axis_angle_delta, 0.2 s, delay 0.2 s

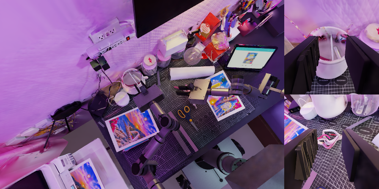R 481 39 177, 58 56 -59, 47 -82 -32, 30. L 630 225 223, 82 -5 -56, -3 -100 5, 31. Camera 423 332 1151, 16 -10 -98, -56 -83 -1

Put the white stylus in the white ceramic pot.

done
